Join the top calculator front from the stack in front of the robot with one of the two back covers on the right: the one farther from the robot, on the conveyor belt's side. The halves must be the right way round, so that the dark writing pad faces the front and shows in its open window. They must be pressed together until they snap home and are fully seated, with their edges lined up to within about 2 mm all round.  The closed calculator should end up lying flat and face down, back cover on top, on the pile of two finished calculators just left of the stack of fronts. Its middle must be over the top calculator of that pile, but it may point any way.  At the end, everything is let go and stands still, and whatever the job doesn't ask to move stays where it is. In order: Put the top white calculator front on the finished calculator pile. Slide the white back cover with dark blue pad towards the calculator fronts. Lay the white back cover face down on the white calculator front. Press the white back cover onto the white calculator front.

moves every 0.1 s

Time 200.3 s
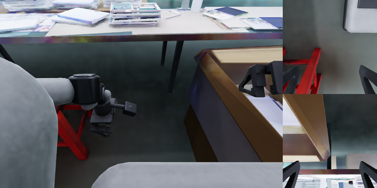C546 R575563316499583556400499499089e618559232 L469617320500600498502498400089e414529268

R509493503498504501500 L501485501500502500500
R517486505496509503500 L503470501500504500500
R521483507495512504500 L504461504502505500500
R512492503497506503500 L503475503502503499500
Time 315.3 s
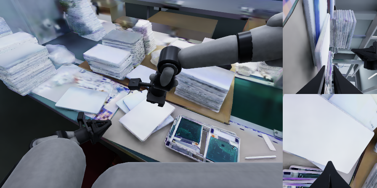C546 R512612347488597522523481596000e576521301 L467632334582508556506400506011e426593233

R508472498
R503490501e506497497
hold
R499502497
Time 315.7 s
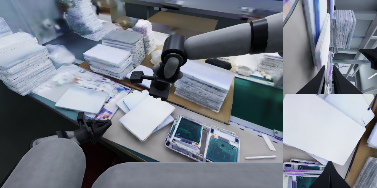C546 R514606347488597523523480595000e578517299 L467632334582508556506400506011e426593233

hold
hold
hold
hold
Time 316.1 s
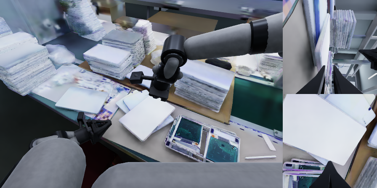C546 R514606347488597523523480595000e578517299 L467632334582508556506400506011e426593233

hold
hold
hold
hold
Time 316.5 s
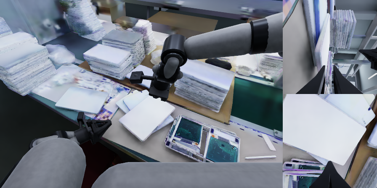C546 R514606347488597523523480595000e578517299 L467632334582508556506400506011e426593233

hold
hold
hold
hold
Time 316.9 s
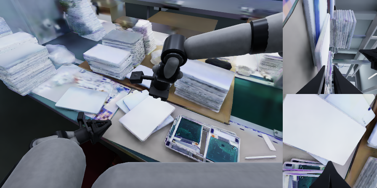C546 R514606347488597523523480595000e578517299 L467632334582508556506400506011e426593233

hold
hold
hold
hold
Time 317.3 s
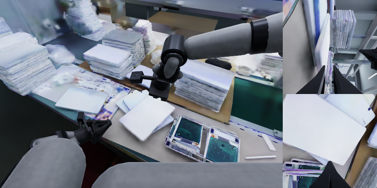C546 R514606347488597523523480595000e578517299 L467632334582508556506400506011e426593233

done
